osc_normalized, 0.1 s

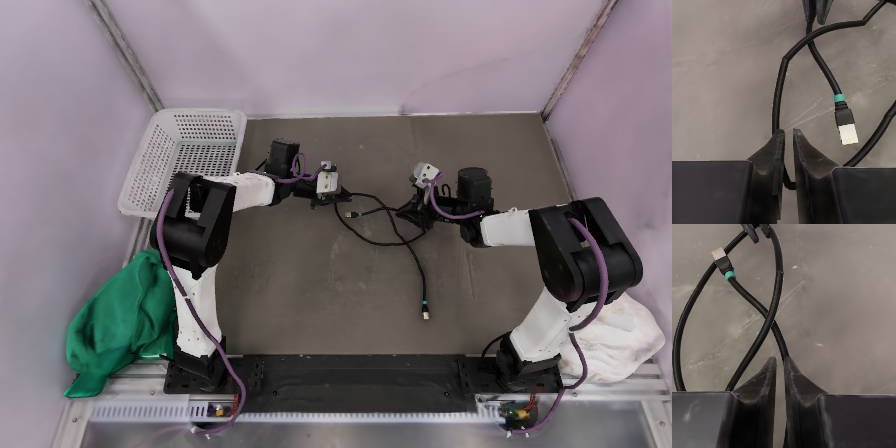R 366 -110 71, 42 83 -36, 89 -45 -1, 6. L 405 19 81, 1 -95 -32, -94 10 -32, 6. Camera -112 20 855, 49 3 -87, 0 -100 -3

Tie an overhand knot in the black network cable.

[0.000, 0.000, 0.000, -0.003, 0.002, 0.000, 1.00, 0.000, 0.000, 0.000, 0.000, 0.000, 0.000, 1.00]
